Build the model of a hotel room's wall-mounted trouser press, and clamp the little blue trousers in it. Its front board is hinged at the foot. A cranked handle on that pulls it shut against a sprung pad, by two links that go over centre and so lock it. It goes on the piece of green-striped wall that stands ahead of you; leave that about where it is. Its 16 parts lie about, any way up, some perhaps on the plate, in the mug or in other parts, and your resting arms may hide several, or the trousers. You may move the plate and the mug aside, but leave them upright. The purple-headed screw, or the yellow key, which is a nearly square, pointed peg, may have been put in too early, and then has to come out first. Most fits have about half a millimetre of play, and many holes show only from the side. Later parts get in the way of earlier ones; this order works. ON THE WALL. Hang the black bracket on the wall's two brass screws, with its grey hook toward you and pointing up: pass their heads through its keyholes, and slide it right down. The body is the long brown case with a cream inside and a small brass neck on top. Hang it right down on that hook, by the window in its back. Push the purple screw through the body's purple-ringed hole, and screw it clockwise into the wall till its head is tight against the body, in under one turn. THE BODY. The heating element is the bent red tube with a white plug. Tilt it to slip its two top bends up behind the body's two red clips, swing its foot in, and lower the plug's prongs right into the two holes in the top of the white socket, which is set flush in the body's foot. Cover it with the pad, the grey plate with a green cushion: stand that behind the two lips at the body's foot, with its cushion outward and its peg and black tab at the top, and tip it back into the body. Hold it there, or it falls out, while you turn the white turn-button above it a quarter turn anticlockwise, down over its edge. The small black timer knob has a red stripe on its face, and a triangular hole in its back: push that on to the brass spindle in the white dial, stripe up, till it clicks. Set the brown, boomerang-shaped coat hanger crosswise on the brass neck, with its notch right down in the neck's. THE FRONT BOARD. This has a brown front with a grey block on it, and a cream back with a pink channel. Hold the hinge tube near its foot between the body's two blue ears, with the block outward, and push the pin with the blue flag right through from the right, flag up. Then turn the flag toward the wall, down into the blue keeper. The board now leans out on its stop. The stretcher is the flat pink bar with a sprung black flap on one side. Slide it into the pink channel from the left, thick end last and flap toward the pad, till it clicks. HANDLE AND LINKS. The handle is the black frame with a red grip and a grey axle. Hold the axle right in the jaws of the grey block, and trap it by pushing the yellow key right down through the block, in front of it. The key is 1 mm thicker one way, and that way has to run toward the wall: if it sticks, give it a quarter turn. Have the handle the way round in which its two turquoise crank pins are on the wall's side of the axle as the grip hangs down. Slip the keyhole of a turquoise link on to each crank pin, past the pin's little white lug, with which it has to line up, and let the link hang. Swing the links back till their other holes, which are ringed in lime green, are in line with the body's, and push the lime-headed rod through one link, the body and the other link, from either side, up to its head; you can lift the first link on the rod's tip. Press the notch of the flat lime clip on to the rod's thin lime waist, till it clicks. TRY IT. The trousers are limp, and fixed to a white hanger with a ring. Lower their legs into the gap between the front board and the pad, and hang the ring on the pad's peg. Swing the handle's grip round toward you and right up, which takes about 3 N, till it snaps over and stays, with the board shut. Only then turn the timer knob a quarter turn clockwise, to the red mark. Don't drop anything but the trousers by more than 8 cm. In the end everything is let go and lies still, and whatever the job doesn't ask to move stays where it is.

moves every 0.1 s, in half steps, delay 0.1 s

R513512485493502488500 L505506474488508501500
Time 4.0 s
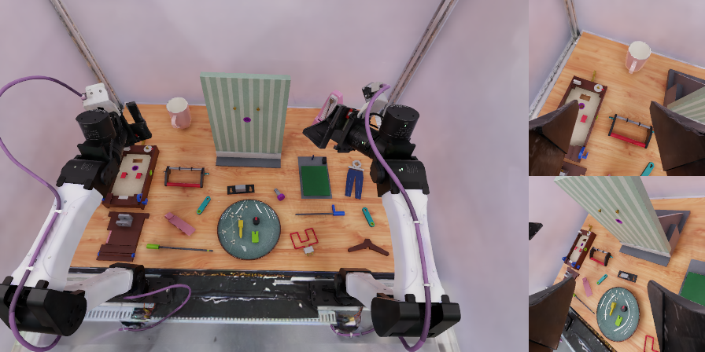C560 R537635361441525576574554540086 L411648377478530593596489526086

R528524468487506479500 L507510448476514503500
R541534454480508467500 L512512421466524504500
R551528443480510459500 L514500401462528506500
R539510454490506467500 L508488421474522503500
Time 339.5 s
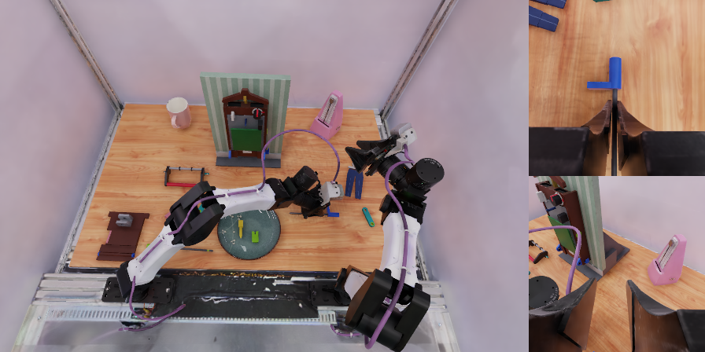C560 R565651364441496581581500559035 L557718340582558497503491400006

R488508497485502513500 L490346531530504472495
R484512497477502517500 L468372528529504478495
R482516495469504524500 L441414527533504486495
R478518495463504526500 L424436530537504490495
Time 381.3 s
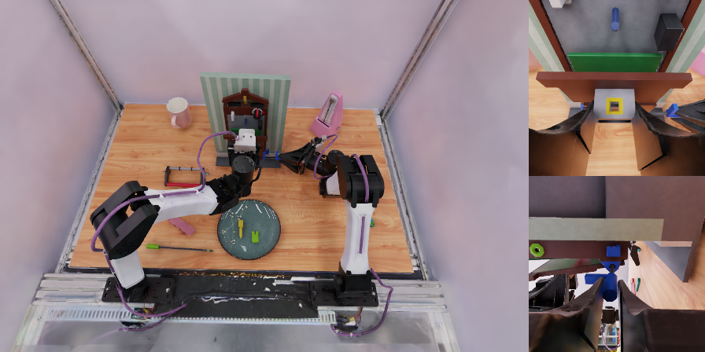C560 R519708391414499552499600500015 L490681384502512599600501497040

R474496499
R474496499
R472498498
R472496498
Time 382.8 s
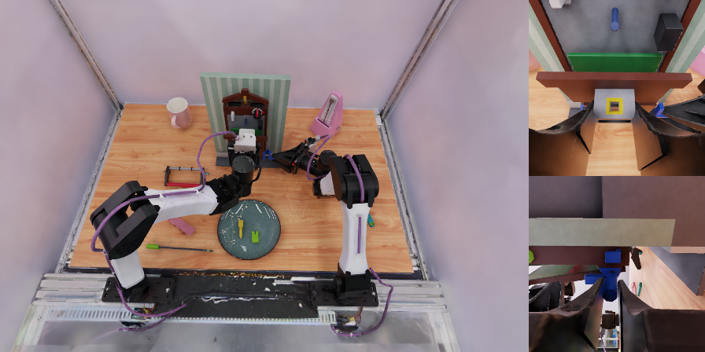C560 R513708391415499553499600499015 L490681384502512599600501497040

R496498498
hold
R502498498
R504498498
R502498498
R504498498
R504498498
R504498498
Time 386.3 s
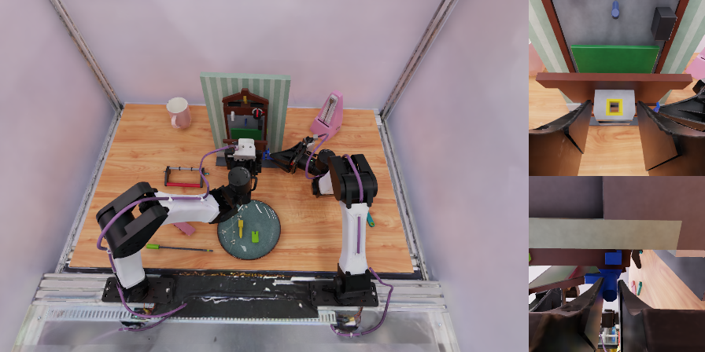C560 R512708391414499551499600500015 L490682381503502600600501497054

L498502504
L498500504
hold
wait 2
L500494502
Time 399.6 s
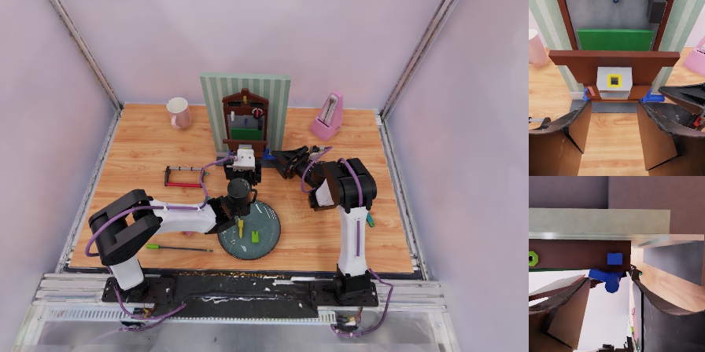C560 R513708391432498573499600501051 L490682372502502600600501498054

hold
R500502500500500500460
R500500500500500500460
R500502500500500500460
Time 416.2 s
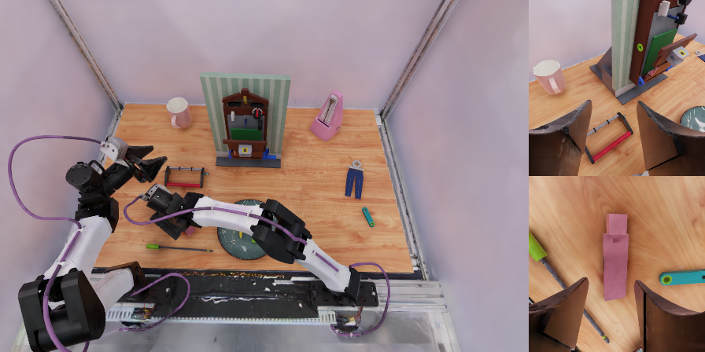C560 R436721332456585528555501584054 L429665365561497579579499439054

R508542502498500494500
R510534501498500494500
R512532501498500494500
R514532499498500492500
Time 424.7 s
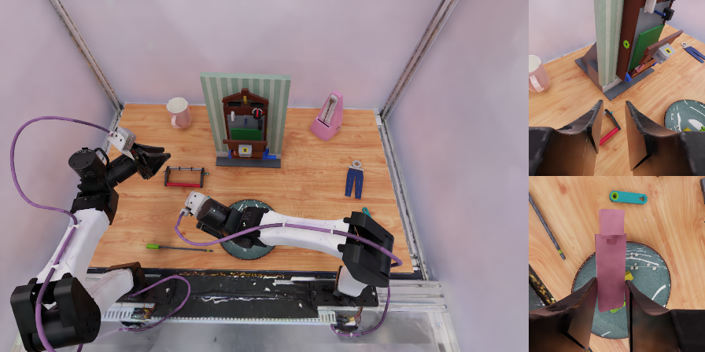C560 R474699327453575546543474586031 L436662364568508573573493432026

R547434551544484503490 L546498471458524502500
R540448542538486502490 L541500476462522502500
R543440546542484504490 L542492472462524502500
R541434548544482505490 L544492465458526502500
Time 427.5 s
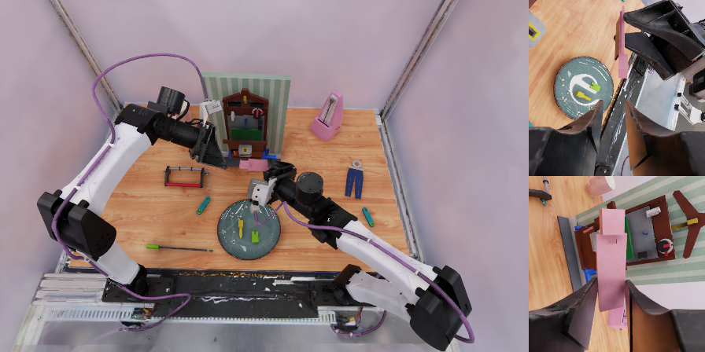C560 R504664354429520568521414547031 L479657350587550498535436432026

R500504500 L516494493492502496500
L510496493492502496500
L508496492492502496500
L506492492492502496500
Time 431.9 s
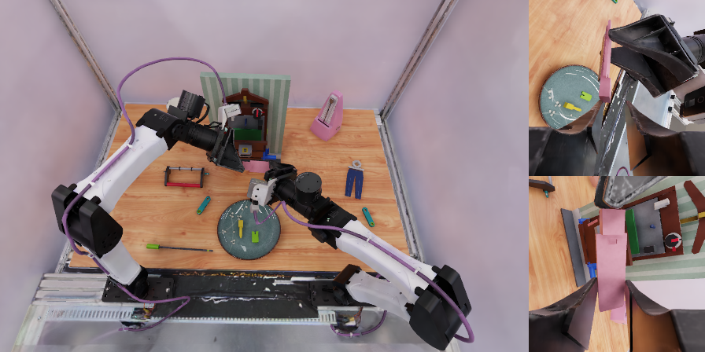C560 R506666354432524569520415549031 L490659349587548494533432435026

R492484496504496506490 L488500507
R492484498504496506490 L490500507
R494484498504498506490 L492500508
R494486498502498506490 L493498510
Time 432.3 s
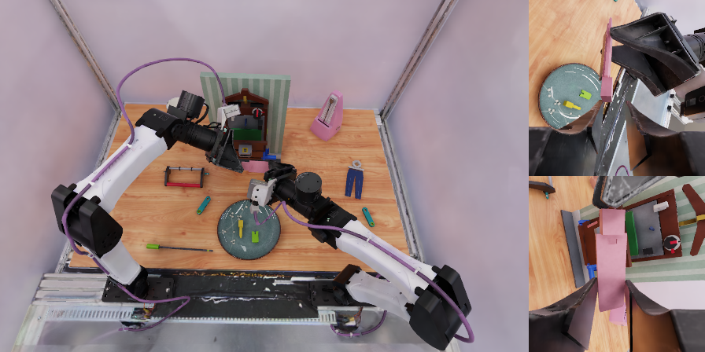C560 R505666354431523568519415549031 L489660349587549493533431435026

R496488498 L493498510
R496490498 L493500510
R496492498 L492500508
R496492498 L494502508
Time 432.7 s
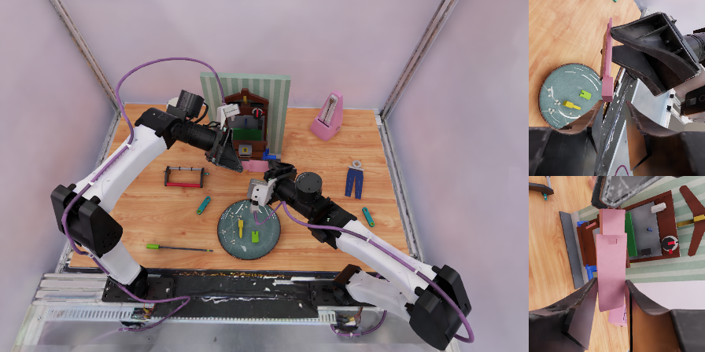C560 R505665354431522569520415548031 L489659349587548493533431435026

R496494498 L495502510
R496494498 L498506508
R496494498 L504508506
R496494498 L506508506
R496494498 L510510507
R496494498 L514514507
R496494498 L514514507
R496494498 L512514507
R496494498 L512514507
R496494498 L512514507
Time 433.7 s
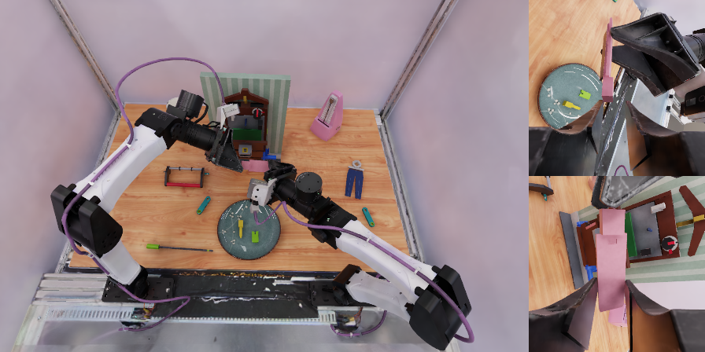C560 R505665354431522569520415548031 L489659349587548493533431436026

R496494498 L512514507
R496494498 L512514505
R496494498 L512514505
R496494498 L512514505
R496494498 L508510508
R496494496 L502508508
R496494498 L498506508
R496494498 L492504508
R496494498 L488500509
R496494496 L488500509
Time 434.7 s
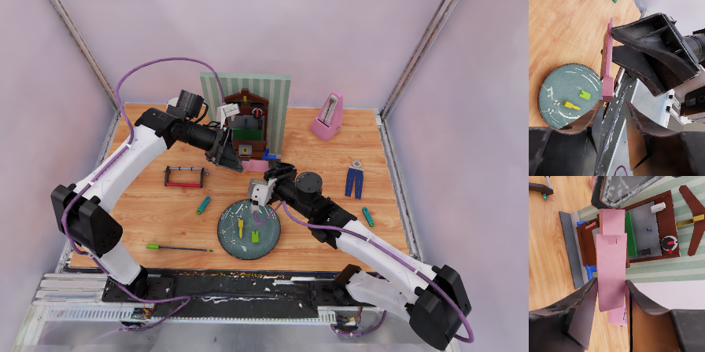C560 R505665354431522569520415548031 L489659349587548493533431436026

R496494498 L488500509
R498496498 L490502509
L491502511
L491504511
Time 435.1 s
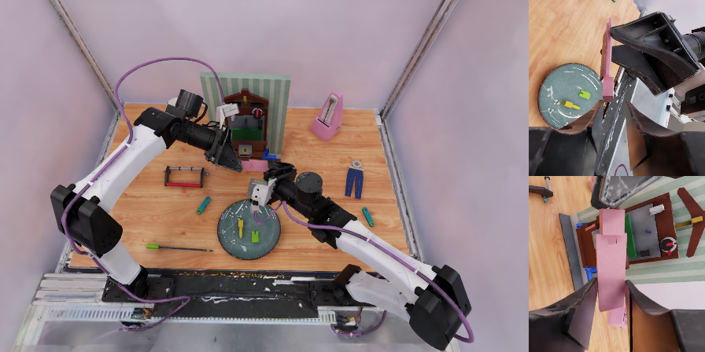C560 R505665354430521568520415548031 L489659349587548493533431435026

L491504511
L493504510
L493504510
L493504510
L499508510
L502510508
L506512508
L512514507
L516516507
L516518507
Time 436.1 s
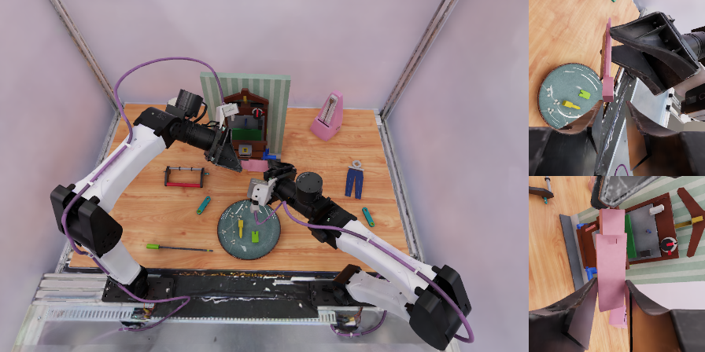C560 R505665354430521568521415548031 L489658348587548493532431435026

L516518507
R514514505498506492490 L508514506
R529534516491516486490 L493510514502494502500
R531540516489516485490 L489510515500494502500
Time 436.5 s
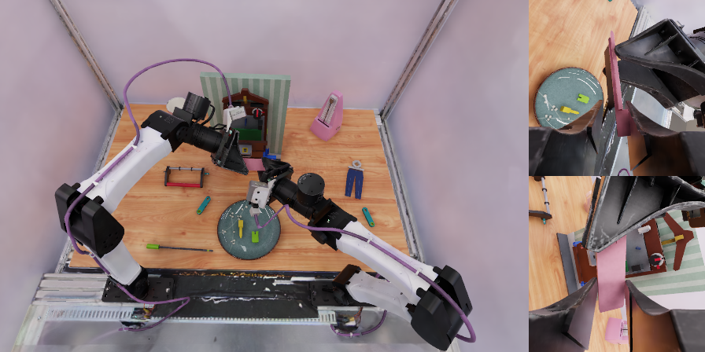C560 R501659352424513563523414545031 L493660347588547491530432433026

R529540516489516485490 L489510515500494504500
R525538513491514486490 L487506513500494504500
R521534511491510486490 L489504511
R516528507493508488490 L492502504
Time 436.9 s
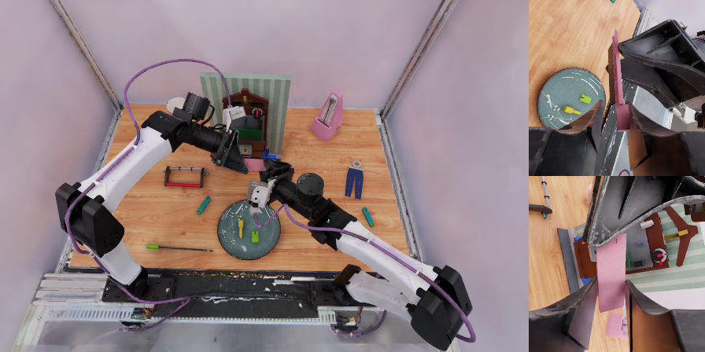C560 R502661353426516566523414546031 L492661349587548493532432433026

R510522503495504490490 L496500500
R502514502498502494490 L500498496
R498506500 L500498494
R496502500 L500498494
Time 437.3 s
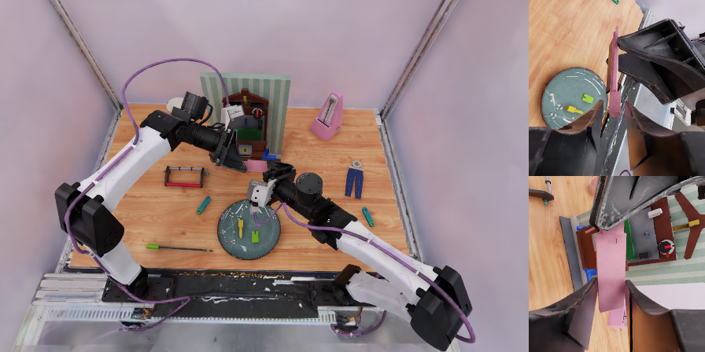C560 R504664353429521568520414547031 L491661349587549494533433434026

R496500498 L500498496
R496498498 L500498496
R496498498 L500498496
L500496498
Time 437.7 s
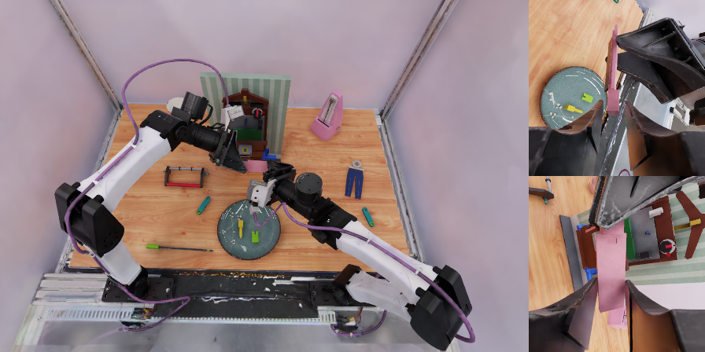C560 R504664353429521568520414547031 L491661349587549494533432434026

hold
hold
hold
hold
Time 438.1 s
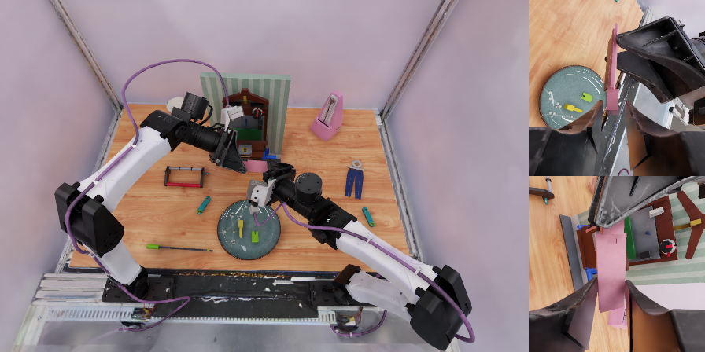C560 R504664353429521568520414548031 L491661349587549493533432434026

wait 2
L502496500
hold
L502496500
L502496500502500498474
L502496500502500498474
L502496500502500498483
L502496500502500498490
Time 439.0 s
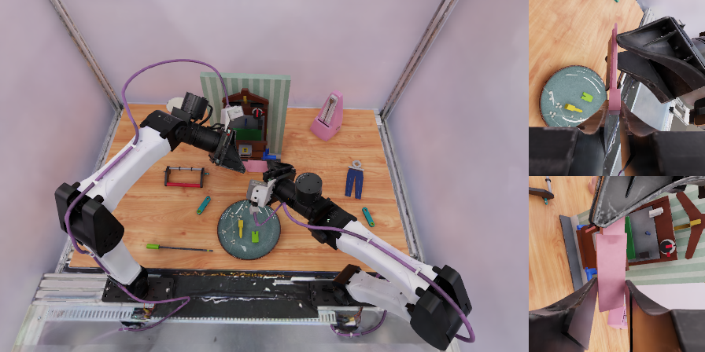C560 R504664354429521568520414547031 L491661349587549493533432434011

L502496500502500498490
L502496500502500498490
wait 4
R500500498498500500515
R500502496498500500515
R500502496498500500514
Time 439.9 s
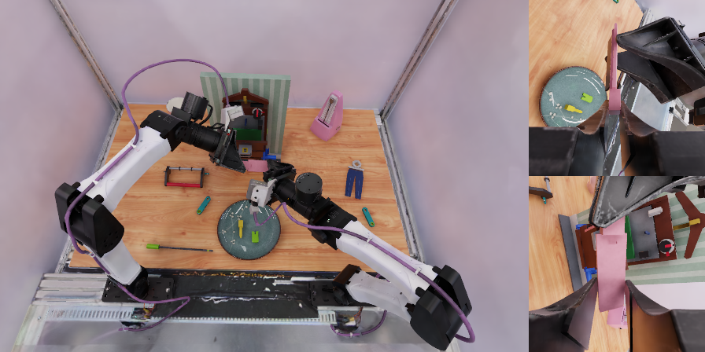C560 R504664354430521568520414547037 L491661349587548494533432434011

R500504496 L498500496
R500504494 L496500492
R500504494 L496500492
R500504494 L496498492
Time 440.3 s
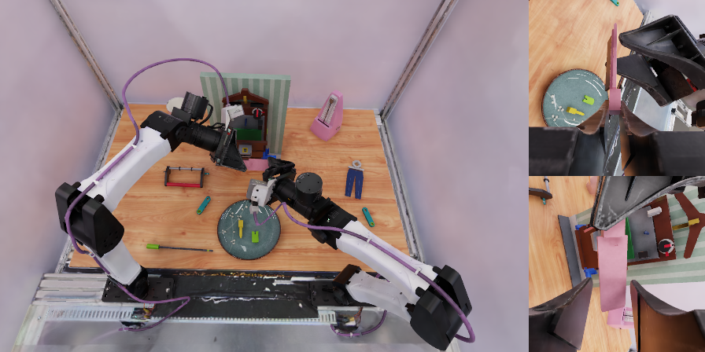C560 R504664354430520568521414547044 L492661350588548494532433433011

R500504494 L496500492
R500504494 L498502494
R500504496 L498504496
R500506496 L498504496
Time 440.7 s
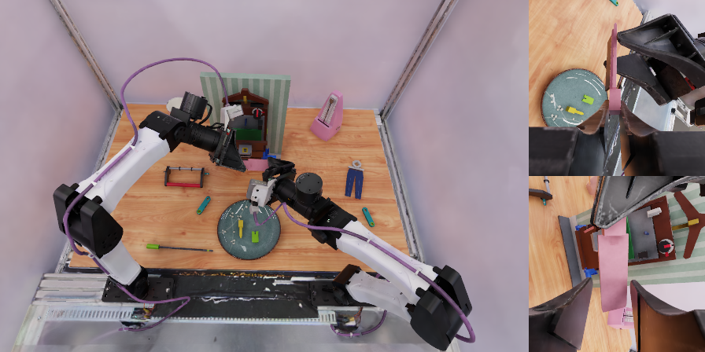C560 R504664353430520568521414547044 L491660349588548494532433433011

R500508498
R500508498
R500506500
R502504500
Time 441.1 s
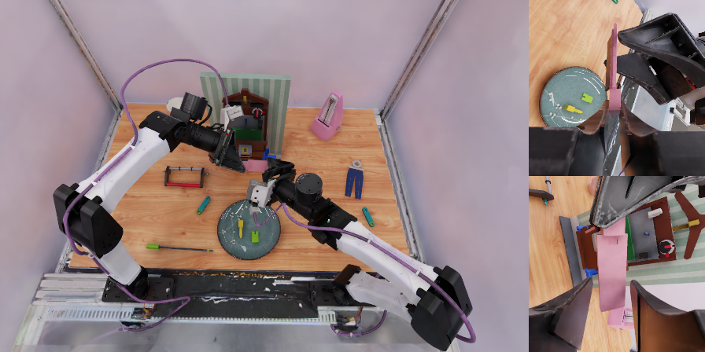C560 R504664353429521568520414547044 L491661349587548494533433434011

hold
hold
hold
hold
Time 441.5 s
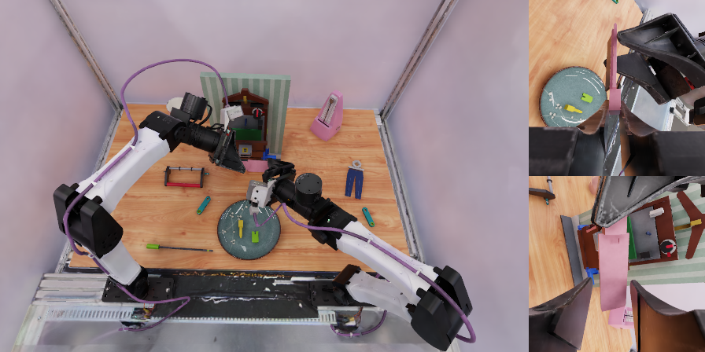C560 R504664353429521568520415548044 L491661349587548494533432434011

R517496487 L477504515514504499490
R534492472 L454508529526508499490
R548490459 L428516540538512496490
R554498455 L414522545546516493490
R540526468494500492500 L433518528538516494490
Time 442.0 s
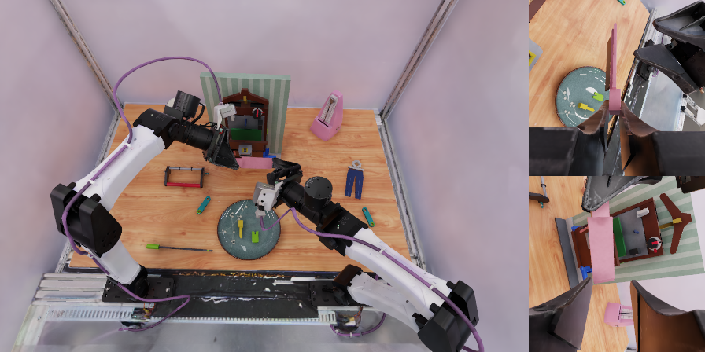C560 R508657349429515568524413544044 L485663353587548497531439427011

R531550480486502499500 L439520522538520492490
R527558490480506507500 L439522520540524492490
R526554493481508515500 L437526520537522490490
R522544493481508521500 L431536526538520492490
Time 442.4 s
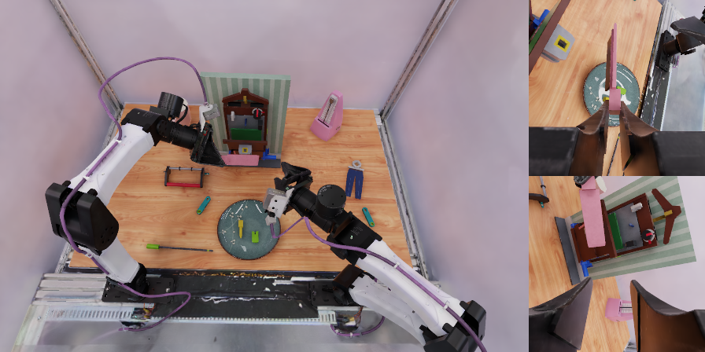C560 R513657345429514569527415545044 L474667358588547499525451416011

R518534493484506527500 L433546526536522492490
R516532497486506529500 L437550526534522492490
R508538500486506533500 L438560532532522492490
R502538498486504535500 L438570536532522492490
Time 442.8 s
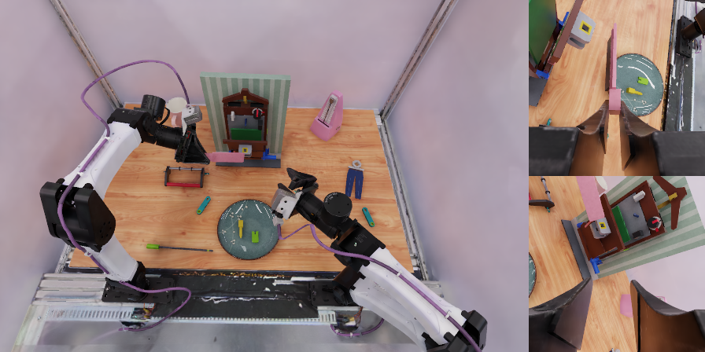C560 R516660343430510571539422550044 L463671362590544502518468407011

R496538500488502535500 L442568533528520492490
R494540502486502537500 L442566537532520492490
R490546503486500539500 L444562541535520490490
R490542503488500535500 L454550539533518490490
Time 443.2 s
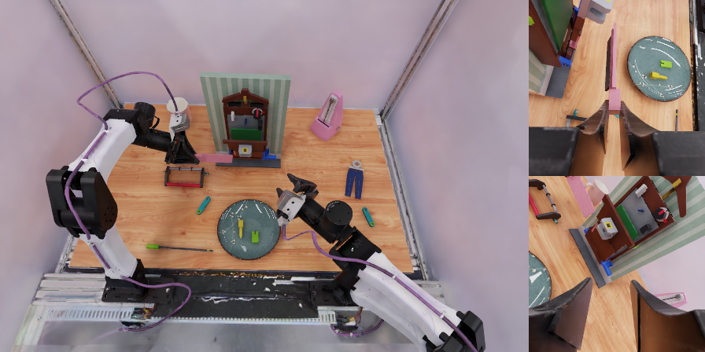C560 R516665342430504571551433554044 L454681368590543502510482402011

R488546505484498537500 L456546545537518490490
R484550507482496539500 L457544551541518490490
R488544507484496533500 L468532542533516490490
R489544511480498533500 L475538552533512488490
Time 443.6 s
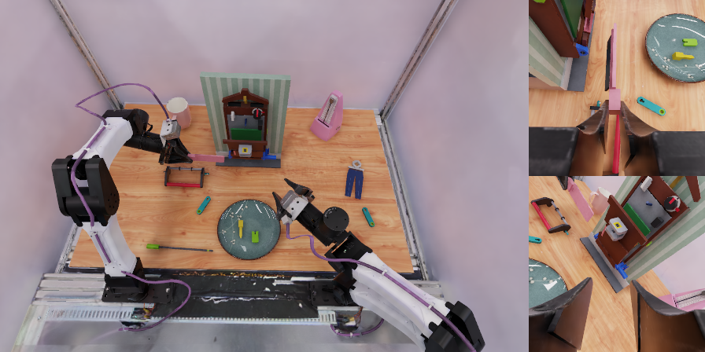C560 R514673342429499571560447559044 L446689374591541502503500400011

R491532515478498535500 L485542559535512486490
R495522512484498529500 L493530552529508486490
R495520516480500529500 L521520549531508482490
R493518516478500529500 L540506540529506480490
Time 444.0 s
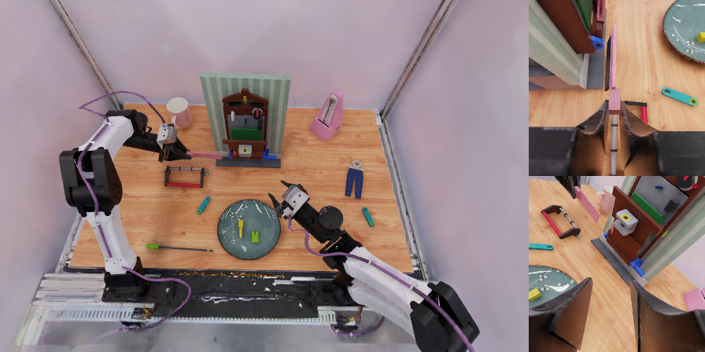C560 R512679345429498571566462565044 L444695381593537503497515401011

R493516516479502525500 L548498531525506479490
R491510525478504527500 L545500517515504483490
R490500529478506527500 L537494510507502488490
R490490533481508525500 L526492507501500490490
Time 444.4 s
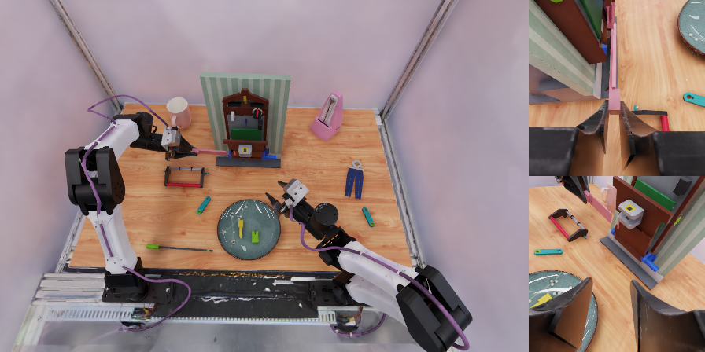C560 R510683347430500571569478568044 L449697385595531505496527404012

R490476535485508523500 L516484505502500492490
R490470533491508521500 L512480501500500494490
R494474530493510518500 L510480497500500494490
R496484530491510515500 L508480496498500494490
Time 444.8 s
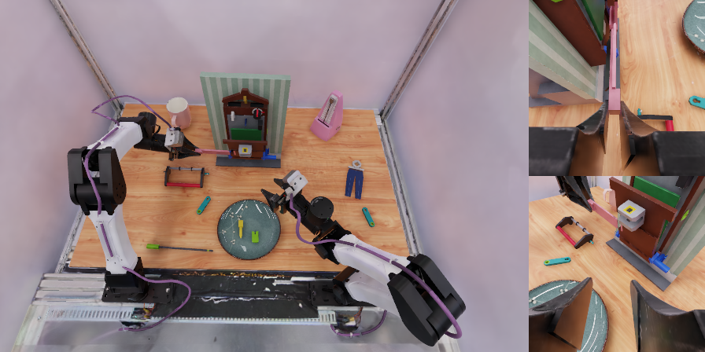C560 R507682350430501572571491569044 L450698387595530506497528404012

R498486528491510513500 L510480495500500494490
R498484528493510512500 L510480493498500494490
R497488526495508510500 L508482494
R501498520494508506500 L506488496
